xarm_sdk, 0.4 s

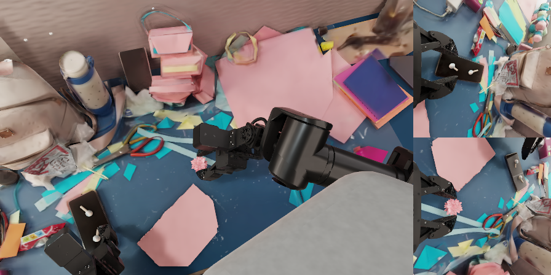R 392 -1 45, 22 50 -84, 94 -33 5, 41. L 290 298 71, 59 26 -76, 40 -92 0, 49. Camera 151 58 873, 34 -11 -93, -31 -95 0
right.set_servo_cartesian([392.3, -0.8, 44.6, 176.7, -32.7, 72.6])
right.set_gripper_position(374)
left.set_servo_cartesian([290.1, 298.1, 71.4, -179.8, -40.3, 23.7])
left.set_gripper_position(450)

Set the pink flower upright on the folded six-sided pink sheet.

right.set_servo_cartesian([270.2, 74.0, 52.4, 180.1, -34.8, 83.7])
right.set_gripper_position(248)
left.set_servo_cartesian([290.1, 298.0, 71.3, -179.8, -40.3, 23.7])
left.set_gripper_position(455)
